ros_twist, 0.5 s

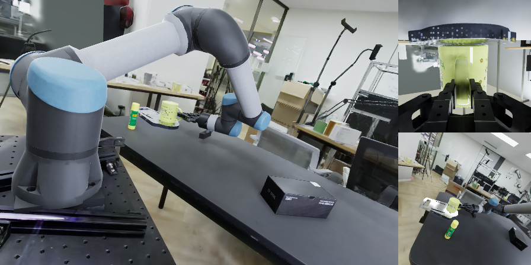R 547 486 62, -50 86 -12, -86 -51 0, 16. Camera -49 -440 349, 59 75 -30, 80 -53 27

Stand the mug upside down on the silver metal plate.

twist: {linear: {x: 0.001, y: -0.001, z: -0.001}, angular: {x: 0.00, y: 0.00, z: -0.01}}
gripper: {position: 0.057}
